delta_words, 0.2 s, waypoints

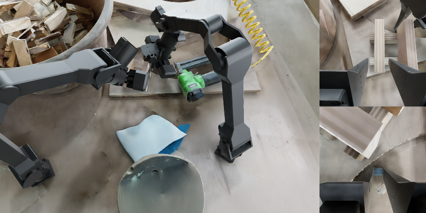R -10 698 460, -35 93 -14, -35 1 94, 13. L -111 628 373, 13 88 45, 97 -2 -24, 39. Camera 715, 2 92 39, 100 -2 0

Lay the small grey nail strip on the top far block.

R right 3 up 15 away 3 tipaway 0 close 9 L left 2 up 7 near 5 tipaway 0 open 1
